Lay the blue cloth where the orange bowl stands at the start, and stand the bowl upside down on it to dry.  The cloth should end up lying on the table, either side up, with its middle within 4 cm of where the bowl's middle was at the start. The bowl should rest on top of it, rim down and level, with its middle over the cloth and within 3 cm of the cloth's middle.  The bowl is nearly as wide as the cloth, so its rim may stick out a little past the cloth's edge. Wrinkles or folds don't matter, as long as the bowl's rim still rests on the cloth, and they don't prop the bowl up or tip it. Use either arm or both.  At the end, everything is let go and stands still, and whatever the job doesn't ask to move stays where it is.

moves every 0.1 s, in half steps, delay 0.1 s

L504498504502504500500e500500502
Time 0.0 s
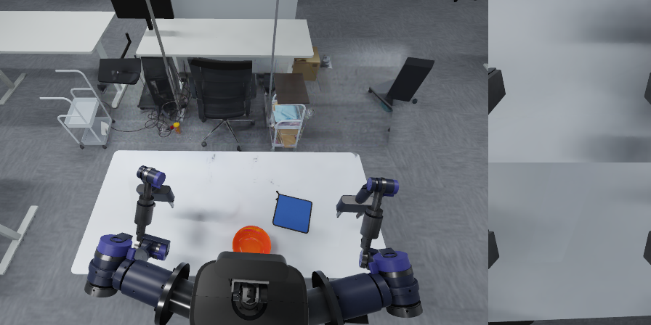C555 R626811381500600499600500495090e631797325 L391812395502600499600498492090e381797340

L519498511504516500500e500498502
L537494522510530499500e498496506
L558488531514544499500e497494510
L576484536518556499500e495490516
L594480537522566499500e495488518
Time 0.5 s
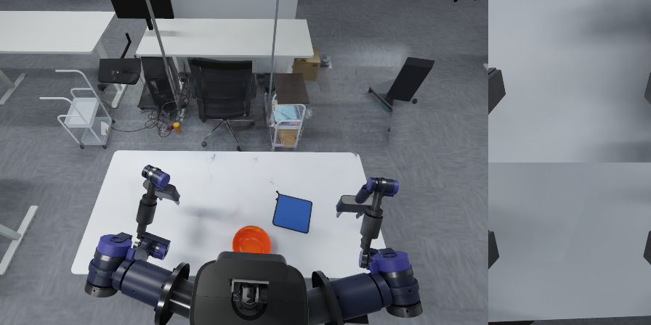C555 R626811381500600499600500495090e630797325 L404808403505599510592499460090e381795343

L612478530524576499500e495486520
L629478517524584499500e495484524
L640482500524588501500e495482526
L647488482524592501500e497482526
L648494460522594501500e497480526
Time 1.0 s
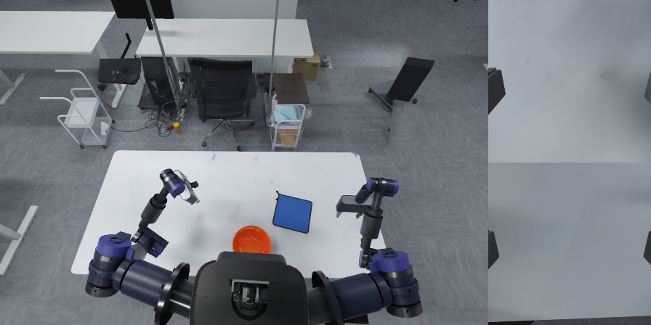C555 R626811381500600499600500495090e630797325 L435802407519595524541514410090e380791349

L645500436520594501500e497480526
L636510417518594501500e499480524
L623518399516590501500e499482522
L606524388512584499500e499482522
L588530383510580499500e499484518
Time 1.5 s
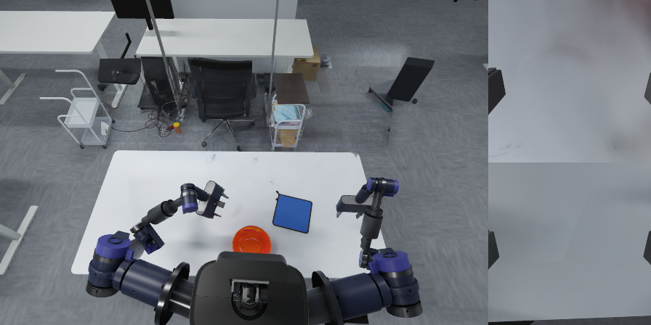C555 R626811381500600499600500495090e630797325 L475802384540591513450534420090e380787354

L568532382506572500500e501486516
L550532389504562498500e501488514
L537528402502552498500e499490510
L527526410498540498500e476460541
L516520435500530498500e457442562
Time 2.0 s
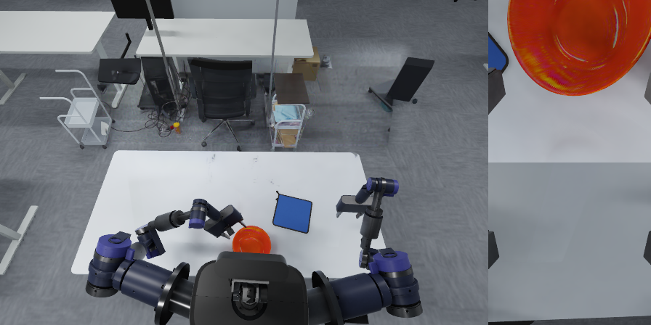C555 R626811381500600499600500495090e630797325 L488809359544590495417538458090e384789351

L510514457498516498500e439422591
L503508482e422404616
L502504494e413394635
L502504498e411392639
L500506496e411392637
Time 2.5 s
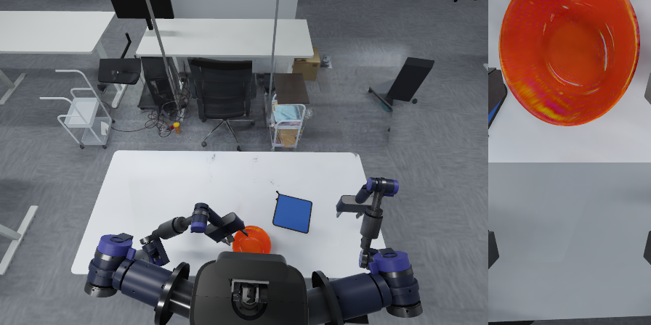C555 R626811381500600499600500495090e630797325 L490810352544589491414539467090e389795343

L500506496e417398629
L502504496e413394635
Le415394635
Le415396631
Le415396633
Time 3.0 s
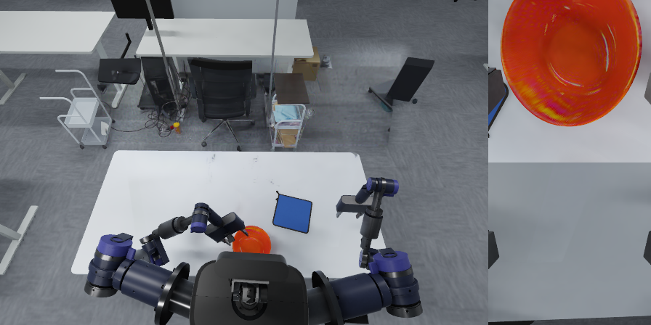C555 R626811381500600499600500495090e630797325 L490810352544589491414539467090e389795344

L496512502504508500491
L490522507508516498491
L486524509508518498500
L490516507506512500500
L490516507506512500491e491506488
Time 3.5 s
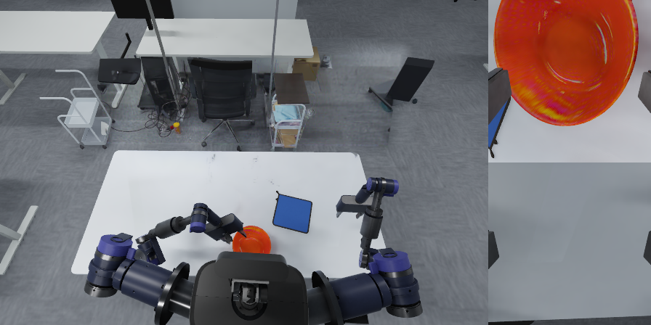C555 R626811381500600499600500495090e630797325 L488814353545589491412542479081e384794344

L488522509508518498491e485506485
L488524509508518498500
L490516507506512500500
L490516507506512500490
L490522509508518498490
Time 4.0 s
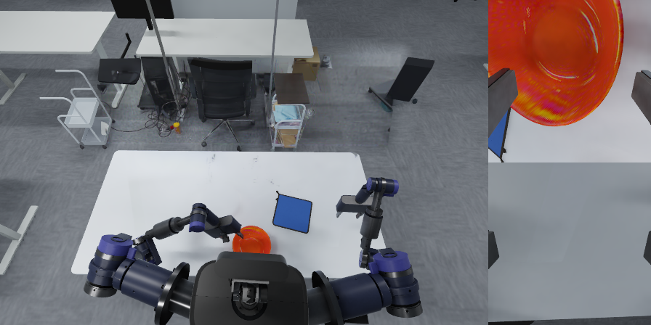C555 R626811381500600499600500495090e630797325 L486819356544589491410544495070e380795342

L488524509510518497500e481502489
L490516507506512500500e491506486
L490518505506512500491
L488522509508518498491
L486524509508518498500
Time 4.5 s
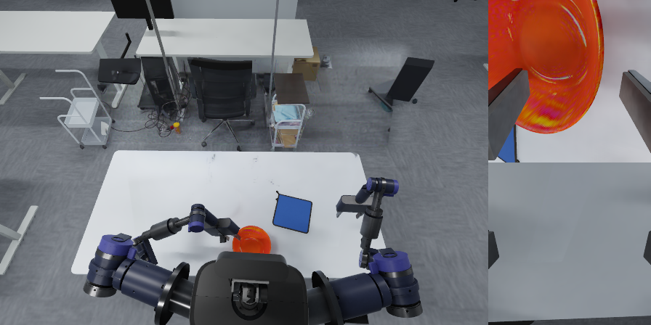C555 R626811381500600499600500495090e630797325 L483824357545589490412546513057e375795341

L492516506506512500500
L498518502502504500484
L504524498500500500484e505514476
L506528498e511516473
L510526497
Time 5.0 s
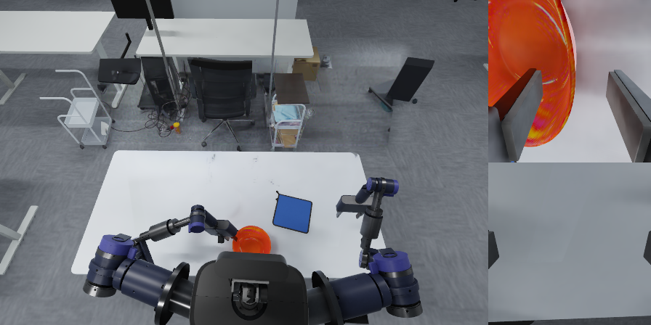C555 R626811381500600499600500495090e630797325 L482830358544589490413545521040e372795339

L506526498
L506528498
L504518498
L500506500500500500460
L500500500500500500460
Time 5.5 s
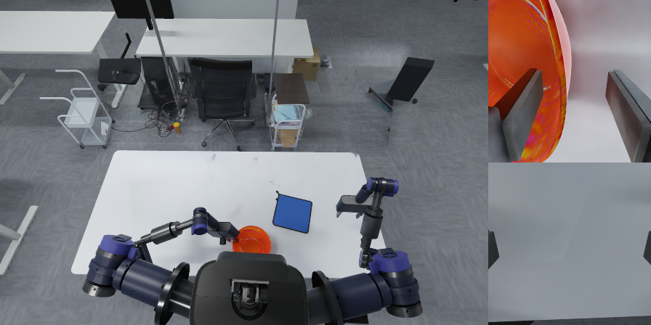C555 R626811381500600499600500495090e630797325 L484836358544589491413545521020e373796336

L500500500500500500480e504504492
L500500500500500500491
L500500500500500500491
L500500500500500500491
L500488500
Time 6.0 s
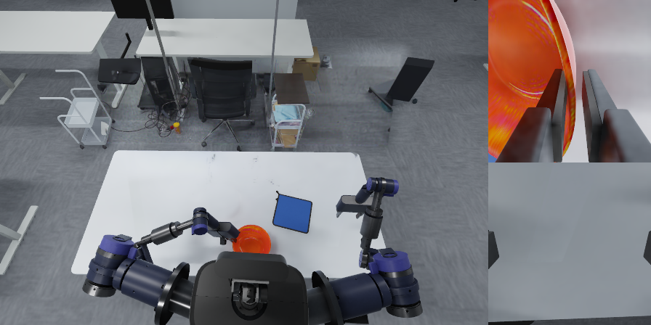C555 R626811381500600499600500495090e630797325 L484836358544589491414545521009e374797335

L500476500
L500472500
L502472500
L502476502
L502476502
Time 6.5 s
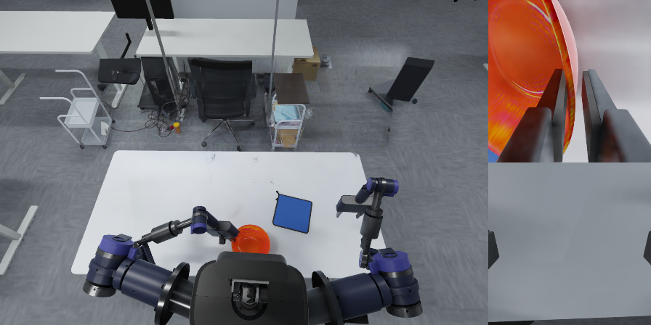C555 R626811381500600499600500495090e630797325 L483831358543590490413544521009e375796337

L500472500e518506495
L500472500e522506495
L504470502
L502476500
L502488500
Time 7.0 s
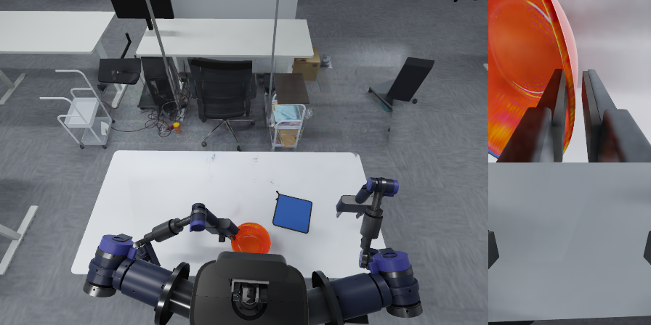C555 R626811381500600499600500495090e630797325 L483824358543590490413544521009e378796338

hold
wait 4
L500500500494494498491e498500498
L500504500480482495491e489502491
L500506502462466492491e483506483
L500504506445450489491e477508475
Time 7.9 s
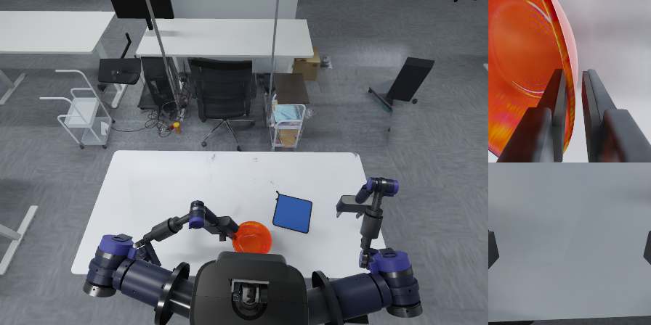C555 R626811381500600499600500495090e630797325 L484823358548587485413549507009e377797337

L499496516431438488491e468508470
L496486530421430484491e466508464
L491472547415426481491e462508458
L481462563413426479491e464506458
L472458578415430477491e466506460
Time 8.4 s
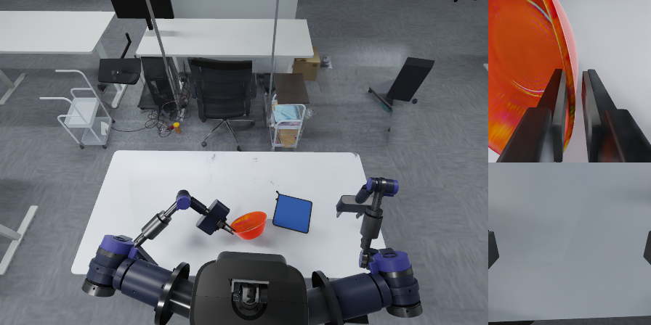C555 R626811381500600499600500495090e630797325 L483819366575559469444532424009e369799328

L463458584423438476491e470504464
L456462582435450478491e476502469
L462470566451462483491e483502477
L474482539471478490491e489500487
L489494515492494496491e496500496
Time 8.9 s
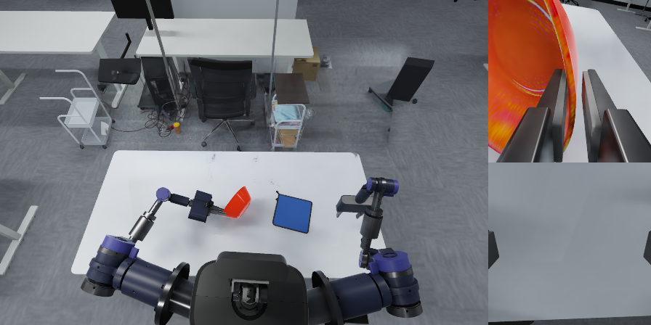C555 R626811381500600499600500495090e630797325 L473809386595526485491479403009e362800320

hold
hold
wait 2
R490504505500494500500e494502500
R461516516502478498500e480506501
R423532528502458496500e460510500
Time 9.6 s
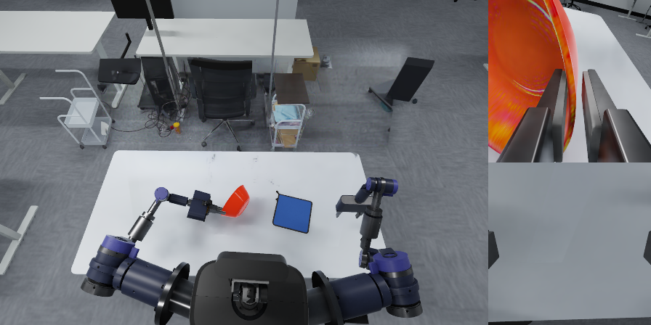C555 R622813383501600500600499502090e627797325 L472810386595526485491479403009e362800319

R388544534504440492500e442512501
R358546538508428492500e432512500
R338546535507418490500e424510500
R325542528509414487500e422508500
R321534518511416487500e426504496
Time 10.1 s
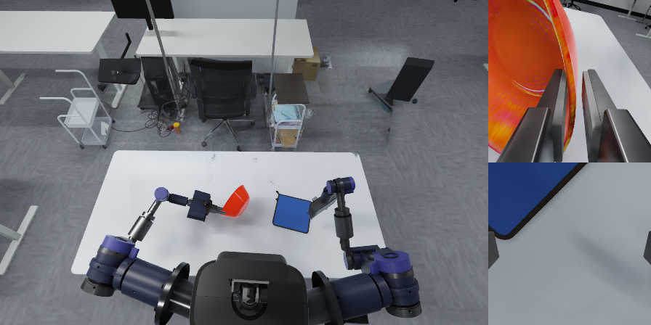C555 R584825392507599510573488567090e612799324 L472810386595526485491479403009e362800319

R330524509513422489500e432502496
R352516502513432489500e444500495
R388510496512448491500e458498496
R434504496506470496500e474500497
R476502497502490498500e490500501
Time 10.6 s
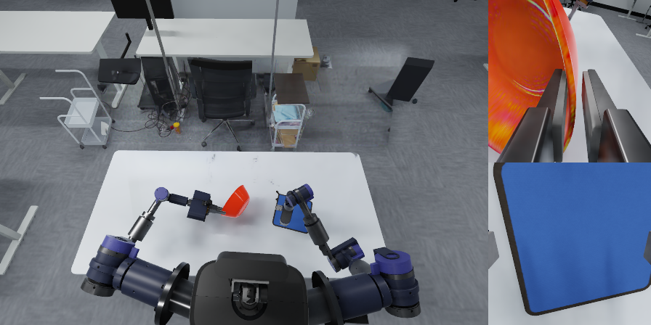C555 R551829393507597523527476593090e598800324 L472810386595526485491479403009e362800319

R494500500
hold
hold
hold
R500510492494500502481
R497520486488500503481
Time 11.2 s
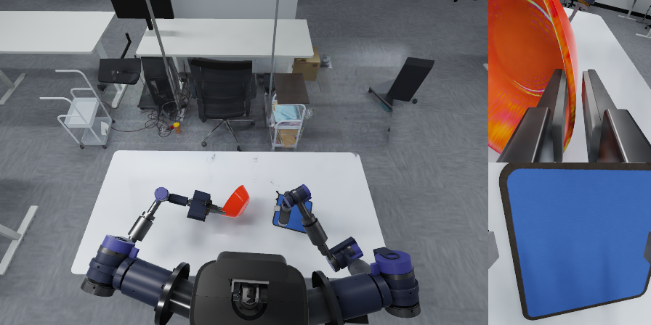C555 R550830393507597523525476594077e597800324 L472809386595526485491479403009e362800319

R495524484488500503494
R495522484488500505500
R495522484486500505500
R497516490492500502500
R497516490492500502478
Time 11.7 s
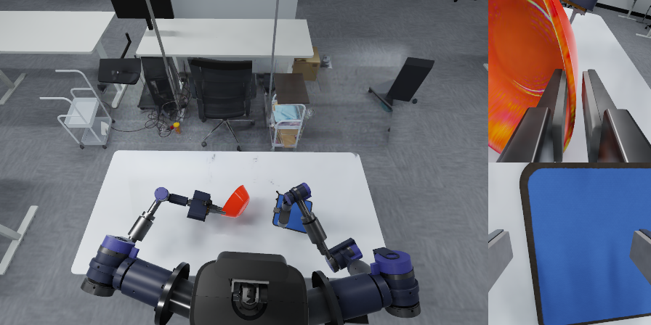C555 R549835390504599513526486596072e596800323 L472810386595526485491479403009e362800319

R495522484488500503478
R495522484488500503494
R495522484488500503500
R495522484486500503500
R495516488490500503500
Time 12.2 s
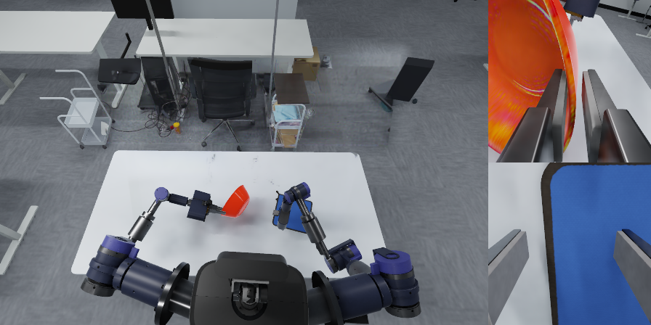C555 R548841386501600503527497596052e595800322 L472809386595526485491479403009e362800319

R498516496
R500522500
R500522500
R500516498
R500512498
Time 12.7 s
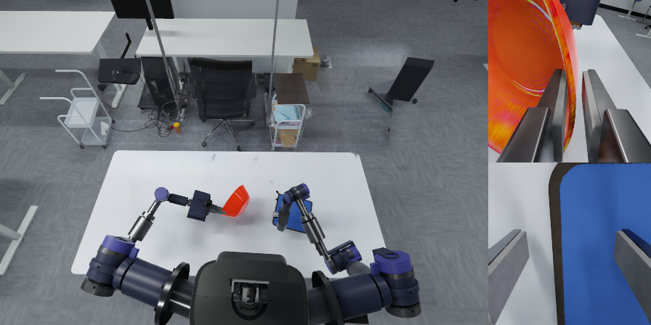C555 R547845385500600500527500596052e595800321 L472809386595526485491479403009e362800319

R500508500500500500460
R500502500500500500460
R500500500500500500468
R500500500500500500484
R500500500500500500492
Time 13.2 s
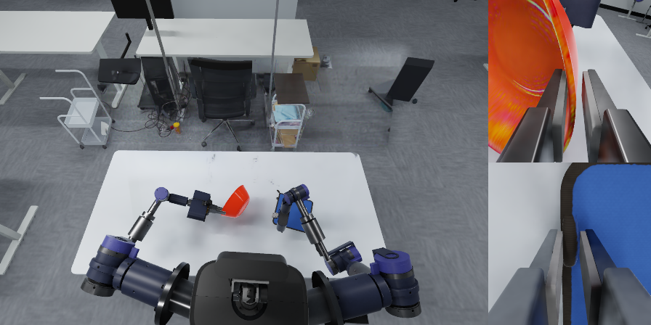C555 R547847384500600500527500596010e595801321 L472809386595526485491479403009e362800319

R500500500500500500492
R500500500500500500492
R500488500
R500476500
R498472500
R498472500
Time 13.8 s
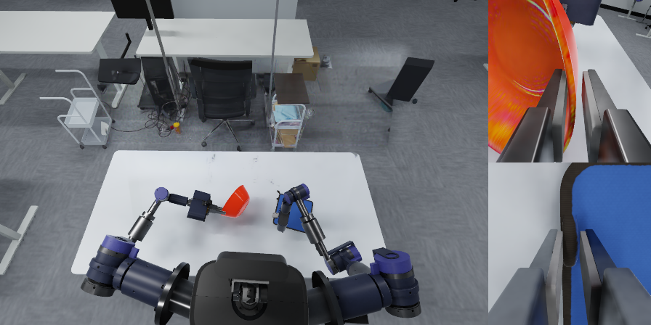C555 R547844384501600499527501596010e595800321 L472809386595526485491479403009e362800319

R500472502
R500472502
R500484500
R500496500
hold
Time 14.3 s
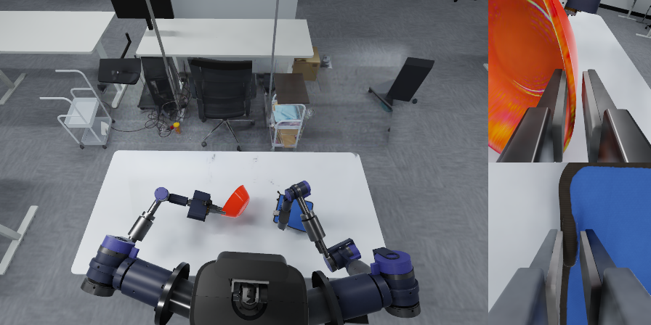C555 R548839384501600499527500596010e594799323 L472809386595526485491479403009e362800319

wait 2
R481504491500498502492e496502496
R434514464498498508492e483504485
R380522426495498514492e468506472
R340524389491498519492e456508460
R322520361489498521492e451506453
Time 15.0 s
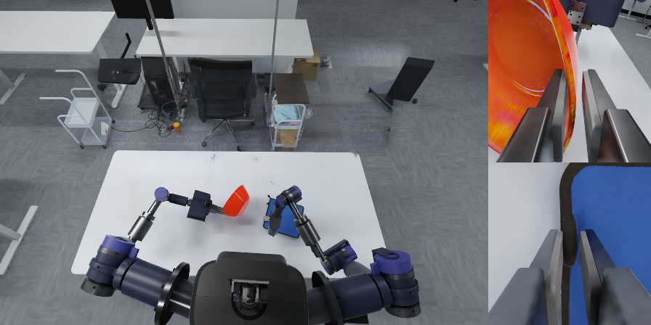C555 R529841373493600497526505596010e589800320 L472809386595526485491479403009e362800319

R327512345485496521492e453504452
R349502346483498519492e458502456
R387496372487500515492e468502464
R434496419491498511492e481500477
R476498469e493500490
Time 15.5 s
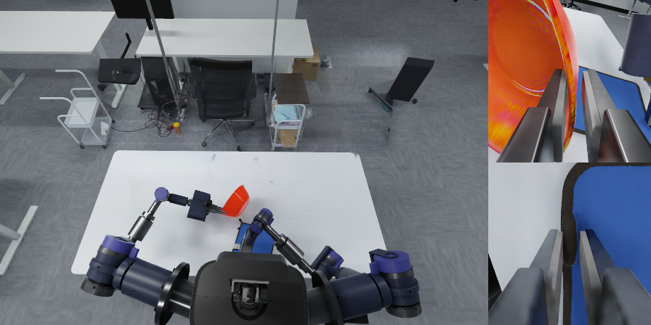C555 R490843337476596485523521595010e579801309 L472809386595526485491479403009e362800319

R496500494
hold
hold
hold
R500498500500500500522
R500496500500500500522
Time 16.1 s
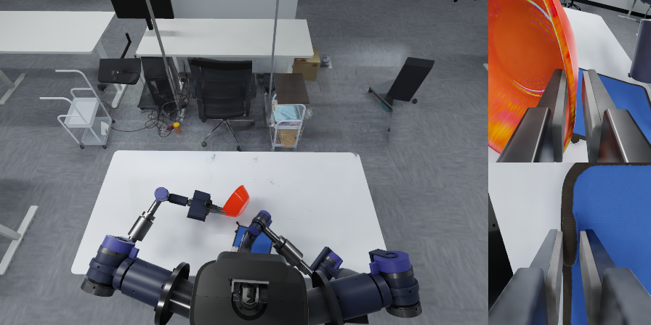C555 R489843335475595483523522595016e578801308 L472809386595526485491479403009e362800319

R500484500500500500519
R500474502500500500509e503494526
R500474500e506494532
R502472502
R500472500
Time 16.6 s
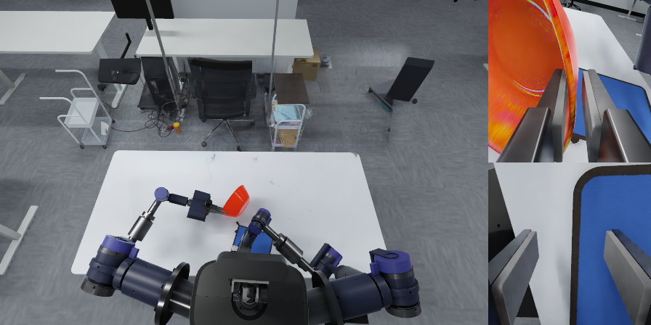C555 R489838334475595483523523595040e578800312 L472809386595526485491479403009e362800319

R500472500
R500484500e501494518
R500496502e505496516
hold
hold
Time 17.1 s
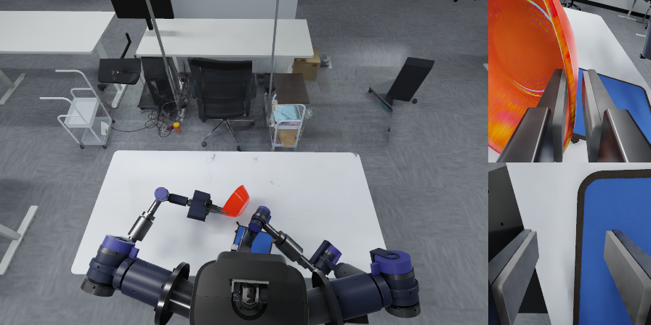C555 R489834334475595483523523595040e580799316 L472809386595526485491479403009e362800319

hold
R538504536504510494500e517502509
R641508627511536479500e562508529
R770502710518566463500e615510548
R688498634511544475500e580504532
R727476624513552473500e594498531
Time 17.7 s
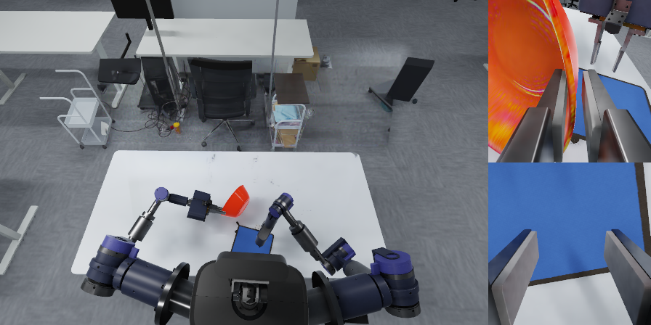C555 R523834362488599497553509585040e593800321 L472809386595526485491479403009e362800319

R847440653522582461500e640490540
R727460590515554475500e594492527
R675454545511540481500e573488518
R670448535509542481500e567486518
R587474517505522490500e535492510
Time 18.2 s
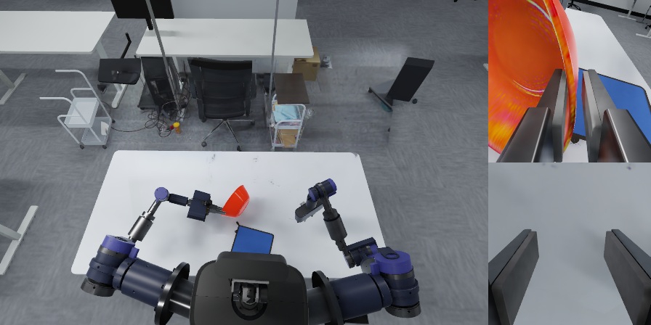C555 R589821387516598509588481544040e616798327 L472809386595526485491479403009e362800319

R514496503
hold
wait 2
L508500494496500498491e502500500
L525496477484506495491e507500510
L546492455468514494491e511496525
